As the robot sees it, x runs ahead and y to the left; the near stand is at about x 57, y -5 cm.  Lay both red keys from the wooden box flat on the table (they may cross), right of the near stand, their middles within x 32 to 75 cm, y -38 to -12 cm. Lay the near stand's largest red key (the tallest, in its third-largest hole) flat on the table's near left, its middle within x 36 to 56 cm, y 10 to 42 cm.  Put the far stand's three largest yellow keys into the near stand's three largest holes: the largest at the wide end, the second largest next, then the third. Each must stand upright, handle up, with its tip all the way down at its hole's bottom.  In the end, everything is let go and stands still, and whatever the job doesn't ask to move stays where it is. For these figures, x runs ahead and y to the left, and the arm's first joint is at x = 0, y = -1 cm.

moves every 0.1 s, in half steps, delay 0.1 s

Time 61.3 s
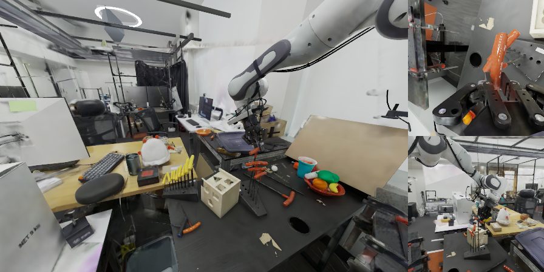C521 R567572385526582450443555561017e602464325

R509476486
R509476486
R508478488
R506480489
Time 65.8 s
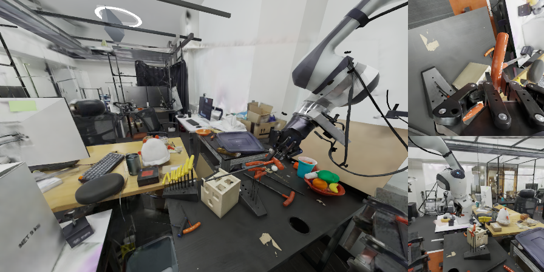C521 R561565348442579482419441501017e634424294

R487570470506474521490
R482580471505474523490
R480590478505476523490
R479598487504478520490
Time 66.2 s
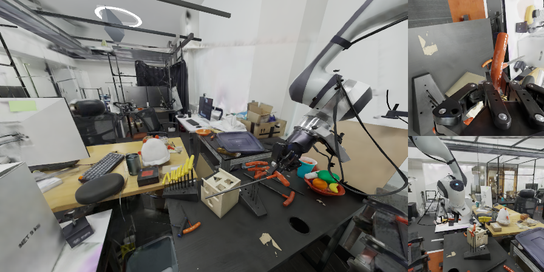C521 R560574341438575476426434488017e627428300

R478602490504480520490
R478580497503486516490
R480580497503488516490
R480582497504490514490
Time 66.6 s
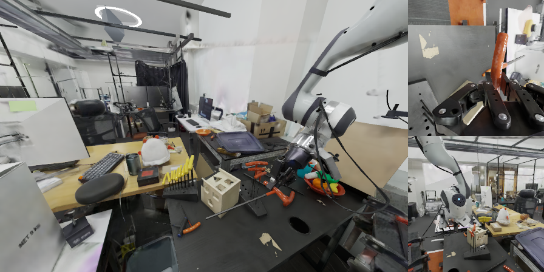C521 R560588338436571470432430479017e617436308

R480588497503490516490
R482572498502494513490
R483578501500494513490
R483584501501496511490
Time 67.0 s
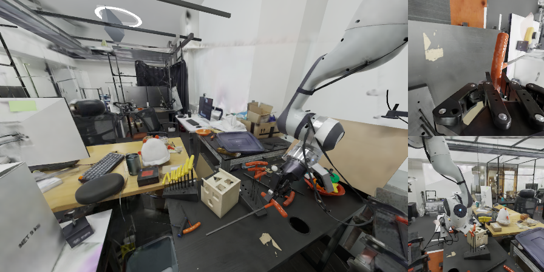C521 R559599336435569466437427473017e611445315

R483592501501496511490
R484576503501498511490
R485580501501500511490
R486584504501502509490
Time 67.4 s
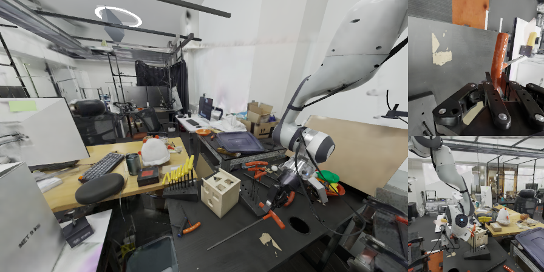C521 R559611335436567464439426471017e605456321

R485590506501504509490
R485574506499504508490
R485570506499504508490
R487562508499504508490
